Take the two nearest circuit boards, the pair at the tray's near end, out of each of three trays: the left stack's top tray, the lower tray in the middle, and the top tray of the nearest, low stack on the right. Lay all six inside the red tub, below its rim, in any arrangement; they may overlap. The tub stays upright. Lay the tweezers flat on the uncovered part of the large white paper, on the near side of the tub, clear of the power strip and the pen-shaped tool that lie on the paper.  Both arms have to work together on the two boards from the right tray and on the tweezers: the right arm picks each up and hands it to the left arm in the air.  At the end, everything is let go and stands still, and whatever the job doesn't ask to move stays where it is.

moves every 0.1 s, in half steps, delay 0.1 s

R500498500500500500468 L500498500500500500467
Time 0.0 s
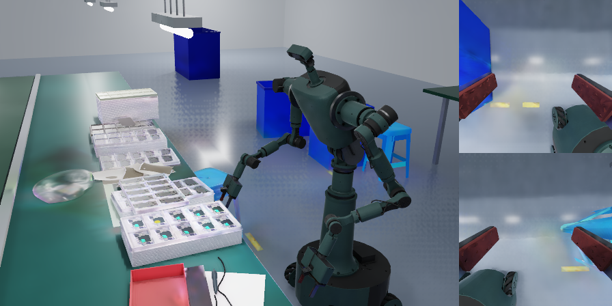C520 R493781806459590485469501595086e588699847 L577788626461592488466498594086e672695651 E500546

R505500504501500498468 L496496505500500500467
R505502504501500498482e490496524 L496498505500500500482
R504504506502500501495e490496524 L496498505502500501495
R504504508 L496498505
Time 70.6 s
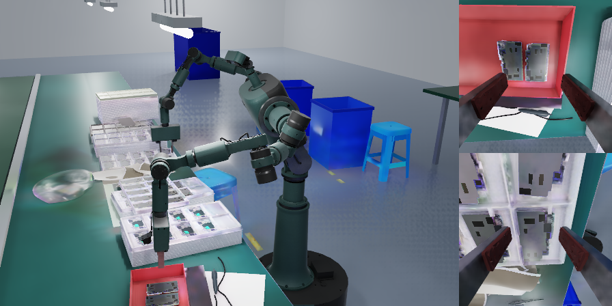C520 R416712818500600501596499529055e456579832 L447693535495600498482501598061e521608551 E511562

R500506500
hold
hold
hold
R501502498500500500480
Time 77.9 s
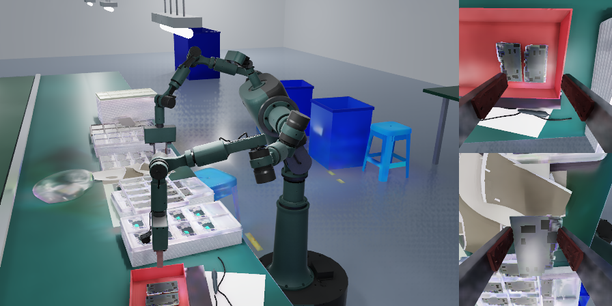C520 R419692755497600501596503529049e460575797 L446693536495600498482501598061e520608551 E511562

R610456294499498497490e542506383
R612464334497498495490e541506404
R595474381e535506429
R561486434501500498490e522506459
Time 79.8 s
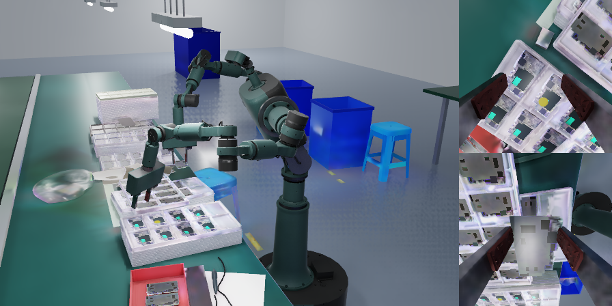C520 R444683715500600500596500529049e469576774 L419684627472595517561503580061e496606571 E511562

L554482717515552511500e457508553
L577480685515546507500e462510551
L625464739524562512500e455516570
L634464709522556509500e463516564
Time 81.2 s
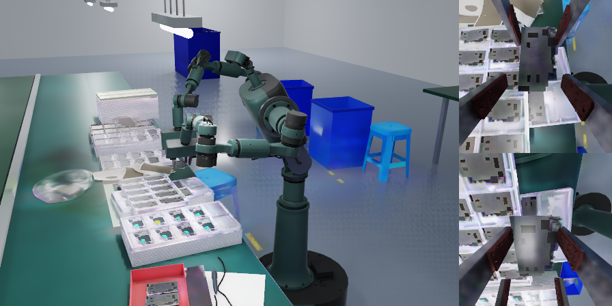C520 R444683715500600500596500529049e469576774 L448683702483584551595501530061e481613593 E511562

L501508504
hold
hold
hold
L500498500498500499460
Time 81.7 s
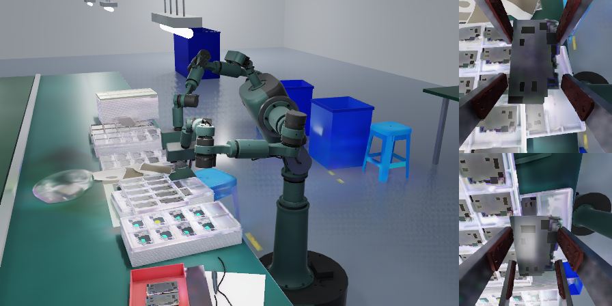C520 R444683715500600500596500529049e469576774 L448684703484584551596501529061e480614596 E511562

L500498500498500499460
L500500500500500500460
L500500500500500500460
L500500500500500500460
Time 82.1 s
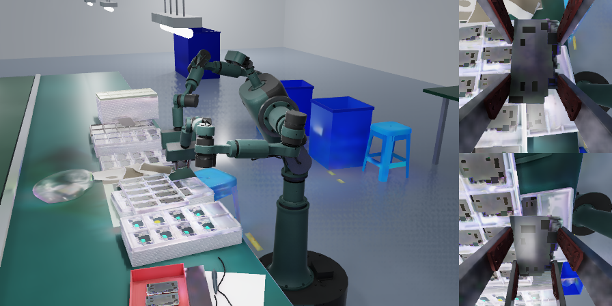C520 R444683715500600500596500529049e469576774 L448684702484585551595501530047e480614596 E511562

hold
R500500500500500500514
R501500498500500500507
R499488502
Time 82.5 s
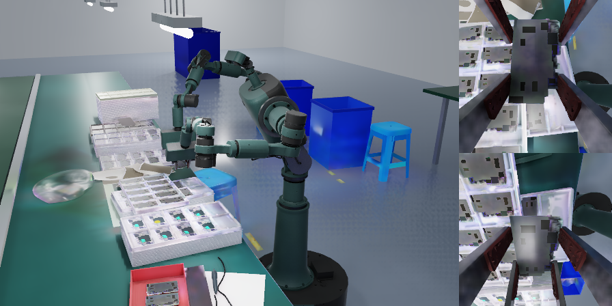C520 R444683715500600500596500529059e469575774 L448684702484585551595501530047e480614596 E511562

R498476508
R498474508
R496482505
R499494502
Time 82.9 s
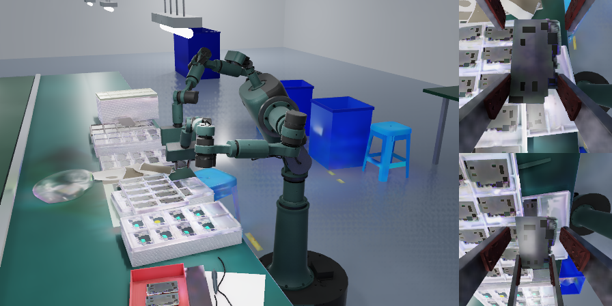C520 R444678716499600500596501529056e469573775 L448684702484585551595501530047e480614596 E511562

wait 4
L492500491500498500490e501500496
L471500467500490500490e506500481
L443500435500482500490e515502461
L418500402500476500490e525502443
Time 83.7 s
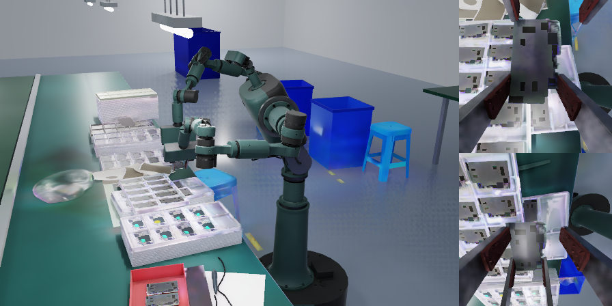C520 R444678716499600500596500529056e469573776 L442683696480584550593501536047e482614591 E511562

L404504366502468501490e535504429
L397506330501462503490e548504415
L399506298499458502490e560506410
L413508268502452501490e572508407
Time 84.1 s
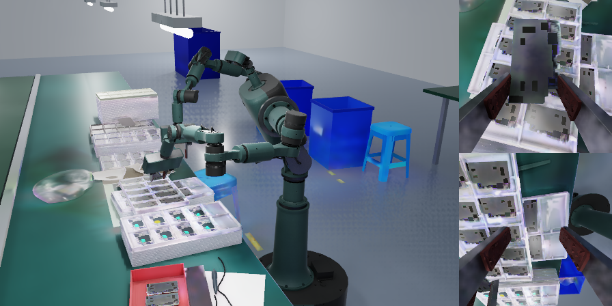C520 R444678716499600500596500529056e469573776 L420684661466584543580502560047e492615574 E511562

L431512243502448501490e587510406
L457516222502448501490e598514412
L490520209502446501490e608516419
L525524206502444501490e615516428
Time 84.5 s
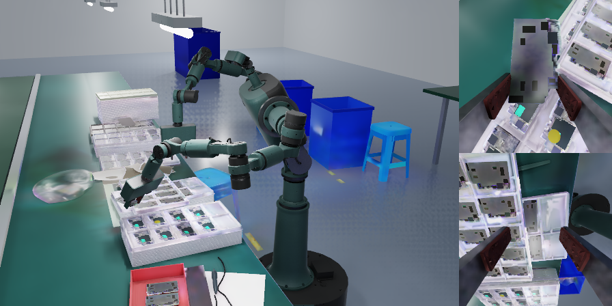C520 R444678716499600500596500529056e469573776 L409688601451583527551501586047e512618556 E511562

L556528213501448498490e618516441
L585530227501448498490e618518454
L609532251503450499490e618518464
L625532280503456499490e611516475
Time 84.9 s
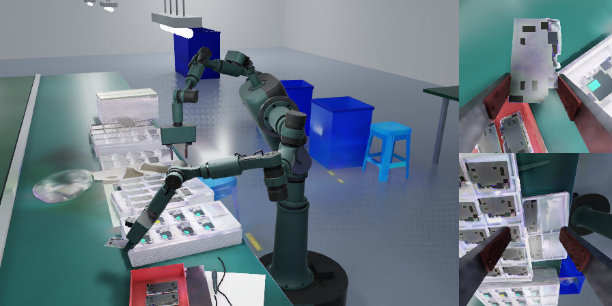C520 R444678716499600500596500529056e469573776 L426694542445583507515501599047e536621545 E511562

L629532314501460498490e602516484
L624530349501464498490e588514493
L611526384501472498490e572510498
L583516419500480500490e552508500
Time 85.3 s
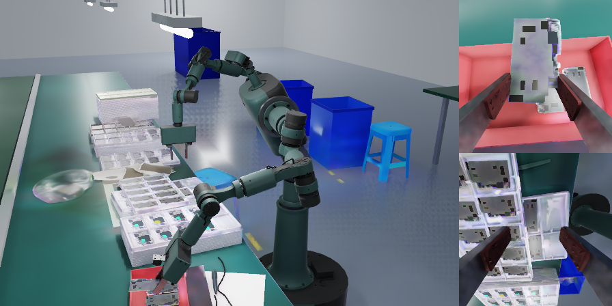C520 R444678716499600500596500529056e469573775 L453700507446584493487500599047e555624542 E511562

L550510457500488500490e529504501
L519506485e510500501
hold
hold
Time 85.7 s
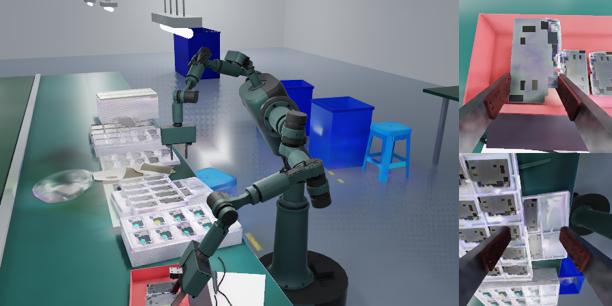C520 R444678716499600500596500530056e469573775 L460701501447584490482500598047e561625542 E511562

hold
hold
L495532503502502501490e485500499
L495588503e465504499
L502598501e464506501
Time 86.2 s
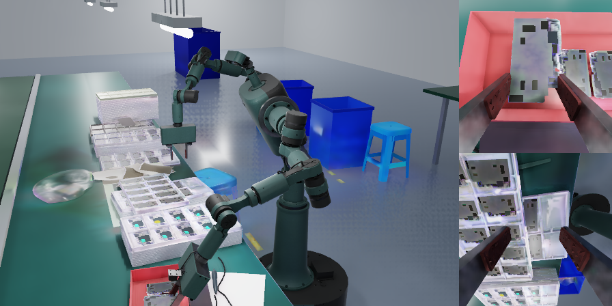C520 R444678716499600500596501530056e469573775 L458710502446583491483500599047e558625542 E511562

L506550500e483504501
L502510501
hold
hold
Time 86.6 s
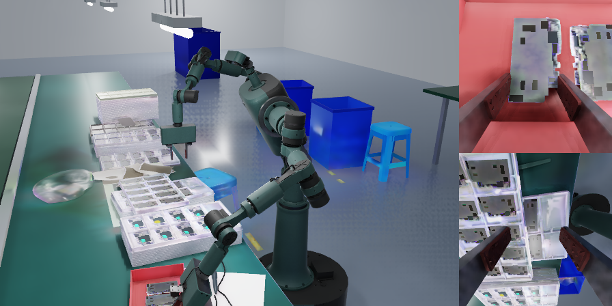C520 R444678716499600500596501529056e469573775 L459717502447584492483499599047e555626542 E511562

hold
L500500500498500499514
L500498500498500499514
L500486500500500500509
L497474501
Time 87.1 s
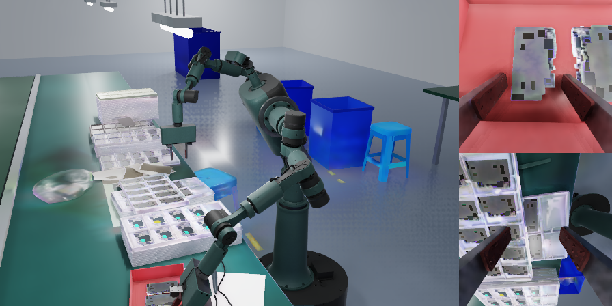C520 R444678716499600500596501529056e469573775 L459715501447584491483500599061e556626542 E511562

L498472499
L500472500
L500480500
L500480500
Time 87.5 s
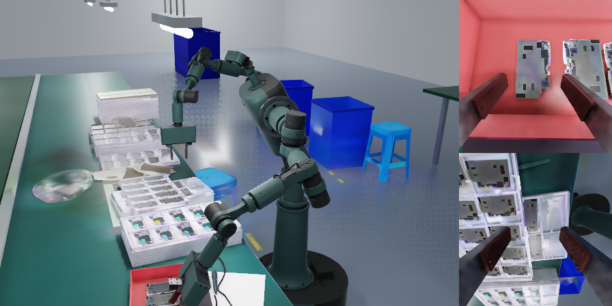C520 R444678716499600500596501529056e469573775 L459710501446584491483500599060e558625542 E511562

L500476500
L498472499
L498472499
L501476498
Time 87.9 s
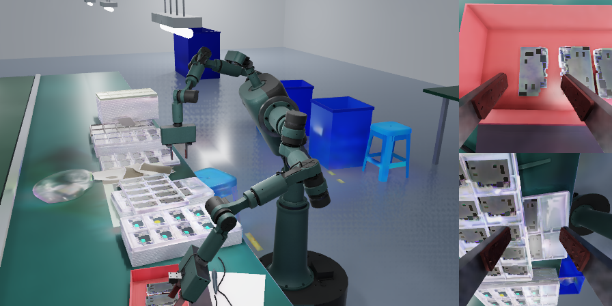C520 R444678716499600500596500529056e469573775 L459704502446584491483500599060e559625542 E511562

L501488498
hold
hold
hold
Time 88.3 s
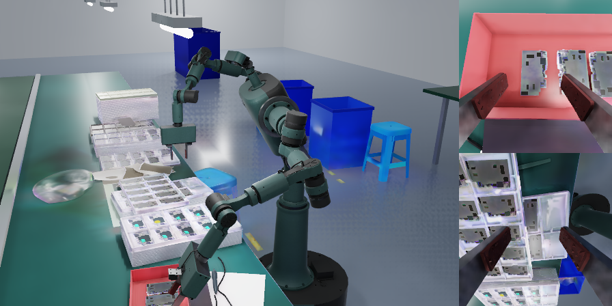C520 R444678716499600500596500529056e469573775 L459703501446584491483500599060e560625542 E511562

hold
hold
R489500509e493502508
R459504537e483500526
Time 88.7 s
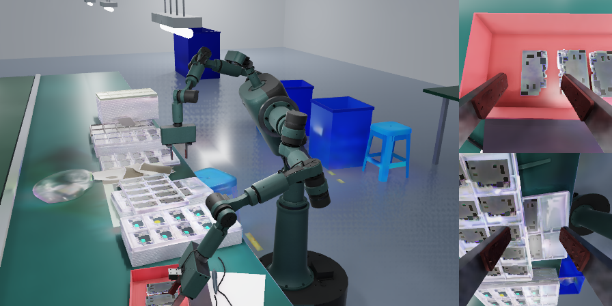C520 R443678716500600500596500529056e468573778 L459703501447584491483500599060e560625542 E511562

R422508578497502501500e473498550
R392514618e465496577
R380520656499506502500e460500596
R381526693499508504500e463500614
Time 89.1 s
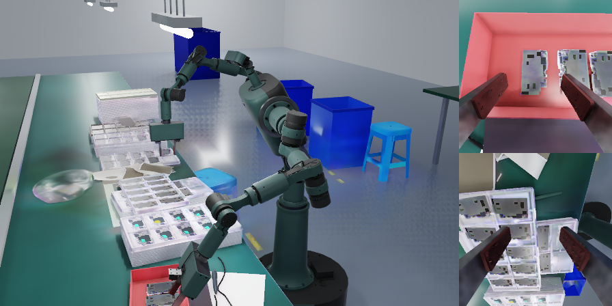C520 R422681740498600499596502528056e462573792 L459703501447584491483500599060e560625542 E511562

R392534722499508502500e469504629
R414540743500508500500e477510636
R445546751502508501500e491512638
R478552749503510499500e502514635
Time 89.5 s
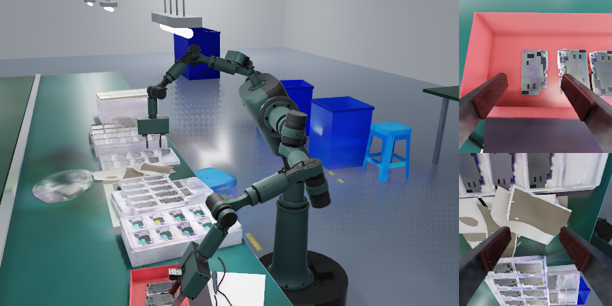C520 R403689791497600499597503525056e458574819 L459703501447584491483500599060e560625542 E511562

R508554734501510496500e512518624
R530550705499508496500e520516612
R541544665499506497500e523516592
R540534622501506498500e521512566
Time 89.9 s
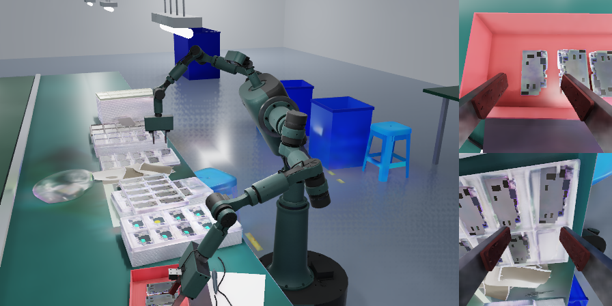C520 R408700836499600499598501520056e460578842 L459703501447584491483500599060e560625542 E511562

R526520569e513508538
R509508524e504504514
R501502503
hold
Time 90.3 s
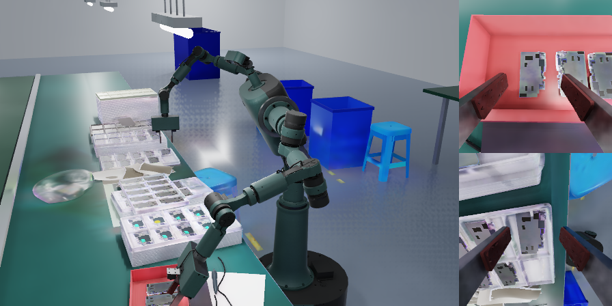C520 R412703846500600500598500518056e462579849 L458703502446584491484500599060e559625542 E511562

hold
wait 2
R497520497e489514496
R490558491502496501500e471540485
R491566489e468546481
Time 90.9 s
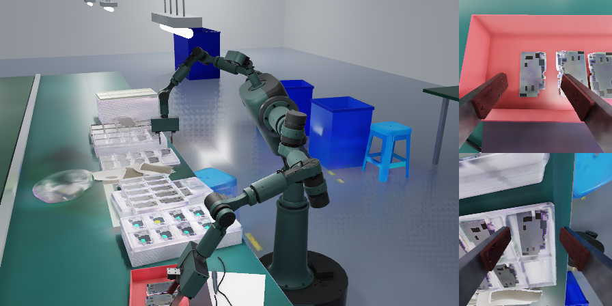C520 R411708845500600500598500519056e461581848 L458703502446584491484500599060e559625542 E511562

R498534493e484524491
R499506497
hold
hold
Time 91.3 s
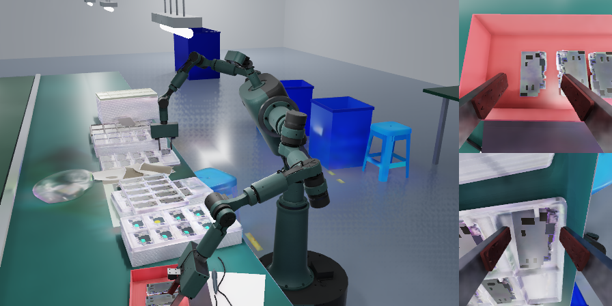C520 R410713844500600501598500520056e458586846 L458703502447584491483500599060e559625542 E511562

hold
hold
R497502501500500500479
R496502501500500500479
R496506501500500500492
